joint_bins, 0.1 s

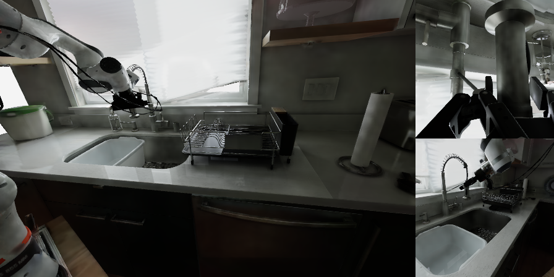R joints 21 -3 5 -123 75 157 -91, 598 321 242, 49 66 -57, -80 59 0, 48. Camera 103 -605 417, 72 57 -40, 60 -80 -5

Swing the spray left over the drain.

128 128 128 128 129 128 127 139
